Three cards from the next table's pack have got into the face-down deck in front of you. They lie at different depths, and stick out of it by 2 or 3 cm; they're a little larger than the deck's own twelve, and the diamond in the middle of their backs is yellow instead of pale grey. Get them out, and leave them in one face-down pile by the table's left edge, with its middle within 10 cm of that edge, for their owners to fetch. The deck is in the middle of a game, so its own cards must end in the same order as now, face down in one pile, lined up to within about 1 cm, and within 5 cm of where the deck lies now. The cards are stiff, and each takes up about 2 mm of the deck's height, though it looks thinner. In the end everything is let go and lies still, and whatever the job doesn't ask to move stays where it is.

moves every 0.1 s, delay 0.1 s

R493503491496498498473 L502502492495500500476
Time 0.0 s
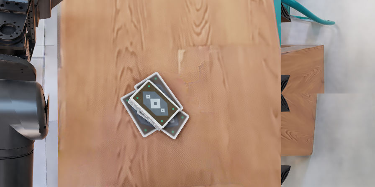C571 R598638367480524595598500521094e620638226 L483647357506530595600498494095e482640214

R486507482492497495473 L504504484491500500477
R481507476491495493477e520496502 L506502479489500500480
R479508473489494493489e522495506 L506504476486499500491e485497503
R482506477491495493500 L504500481489499500500e483497505
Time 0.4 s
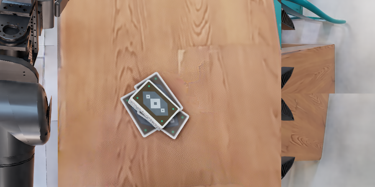C571 R593642359477537590597497526069e623638226 L485651349506544589600497495072e482640214

R480503479492495494500 L504498482490500502500
R479506475490494493500 L506503478488500501500
R481503479492495494500 L506500483490500500500
R481503479492495494500 L505500482489499500500
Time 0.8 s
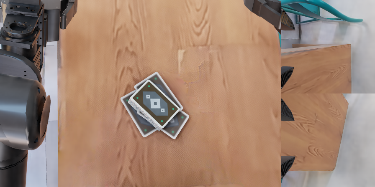C571 R585646349475553581594492534068e625637230 L486653340504560580600498496071e479639218

R479507475489494494500e497496521 L506501479488499500500e480493518
R479504479491495495500e496496520 L505499483490500499500e460488512
R483503481492496494500 L498505476486499500500e457486514
R480506475490495493500 L499506469482499500500e459484516
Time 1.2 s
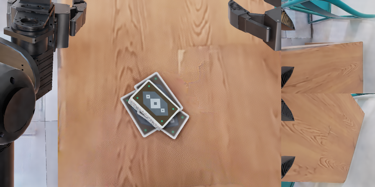C571 R575649340474566571590491542068e625634238 L490655333505571571600498496071e475637224

R486508476489495492500e529476539 L499505469483499500500e463484515
R484508470487494491500e520476542 L499505466481498500500e459481513
R481509465484493490500e508478541 L500507464479498501500e444471509
R483509469485494490500e506479537 L500509467480499501500e441466506
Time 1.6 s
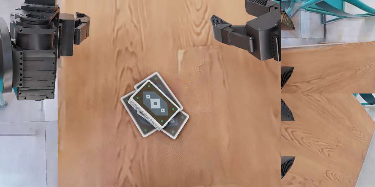C571 R568652331475576560587490549068e631629249 L492655324504582557600496498071e461630228

R481510468485494490500e506476537 L500513469481500502500e441458506
R481512469485494489500e506474537 L503511473484500502500
R485512477489495491500 L505507479488500502500
R485510479491495492500 L505505479489501501500e473466512
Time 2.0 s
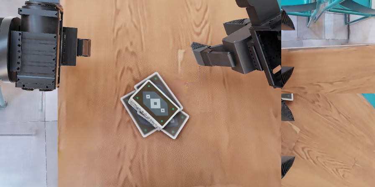C571 R561655320479588544582491556068e633621260 L492659313502593537600498499071e444618232

R483510475490495492500 L506505476487501501500
R486508480492495493500 L504505480489500502500
R486509479491495493500 L505505480488500501500
R482509475489495492500e485472528 L505506477486500500500e489471516
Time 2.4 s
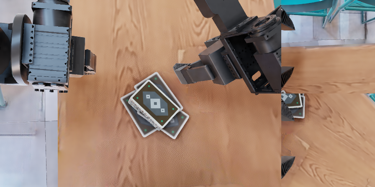C571 R553660309486595526577494564068e632610272 L495662302502598518600498500071e436605237

R484507479492495493500e483476524 L503505482489500501500
R487507483493495493500 L501503487492500502500
R486508482492496494500 L502503489493500501500e497488509
R486506484493496495500 L500502491495500501500
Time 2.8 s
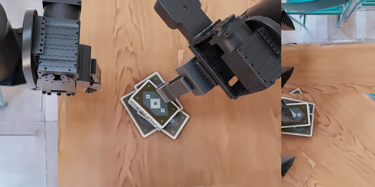C571 R546663301493599512572497570068e626603280 L497663296500600504600500500071e434599242

R491505488495497496500e486481514 L500502493496500500500
R494503493497499497500e492479513 L500502495
R496502495498499497500 Le496487506
R495502494497498498500 Le495483507
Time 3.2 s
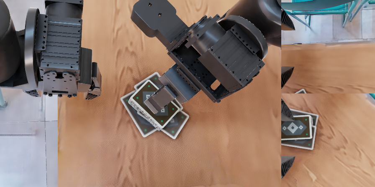C571 R542664297497600506570498572068e620597284 L497664293501600500600499500071e433596243

R495502494497498498500e492485508 L499498501
R496502495498499498500e493480510
R497501497499499498500
R497502495498499498500 Le497486506
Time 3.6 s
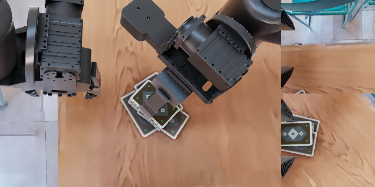C571 R540665294499600502568500573068e617592287 L496664294500600500600500500071e432593245

R496502494498499498500e491485506 Le496483507
R498501497e494485506 L497499501
R501499502
hold
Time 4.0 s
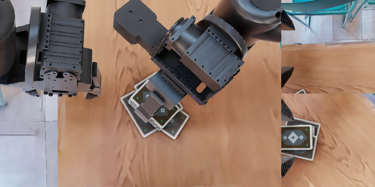C571 R539666293500600500568500574068e615589289 L497664294500600500600500500071e431590246

hold
hold
hold
hold
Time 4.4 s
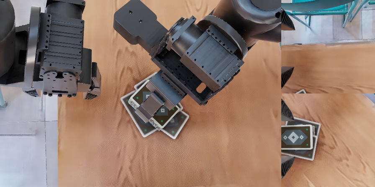C571 R540666293500600500568500574068e615589289 L497664294500600500600500500071e431589246

hold
hold
R499505499
R499509499500499500500
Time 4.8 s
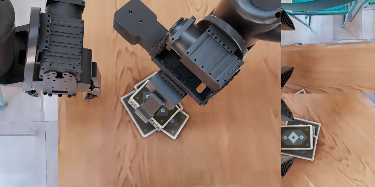C571 R539666293500600500568500574068e615588289 L497664294500600500600500500071e431589246

R500511499e498495502
R501507499e498491503
R502504502501499500500
R501506500
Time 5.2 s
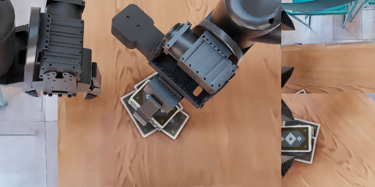C571 R539669292500600500567500574068e614587289 L497664294500600500600500500071e431589246

R501508499
R502509499500499499500
R502507499e497497501
R501504499e498496501
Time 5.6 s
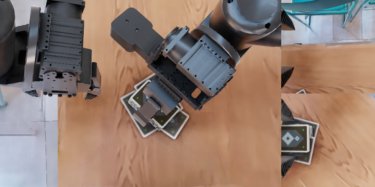C571 R539671292500600500566500575068e614588289 L497664294500600500600500500071e431589246

R501500502
hold
hold
R500500501500499500479
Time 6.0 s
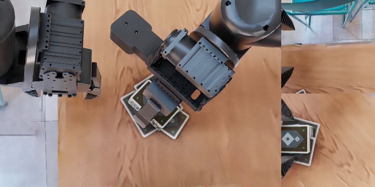C571 R539672292500600500566500575068e613587289 L497664294500600500600500500071e431589246

R500500501500499500479
R500500501500500500483
R500500500500500500493
R500500500500500500494
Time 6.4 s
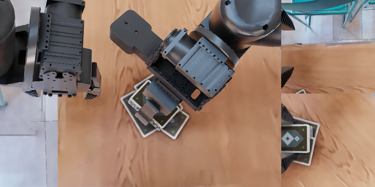C571 R539672292500600500566500575053e614587289 L497664294500600500600500500071e431589246

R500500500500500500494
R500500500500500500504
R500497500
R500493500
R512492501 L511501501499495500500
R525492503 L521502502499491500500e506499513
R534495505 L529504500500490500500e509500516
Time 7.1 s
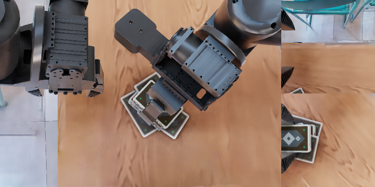C571 R544670292500600500566500575050e618586289 L501664294500600499600500507071e433590248

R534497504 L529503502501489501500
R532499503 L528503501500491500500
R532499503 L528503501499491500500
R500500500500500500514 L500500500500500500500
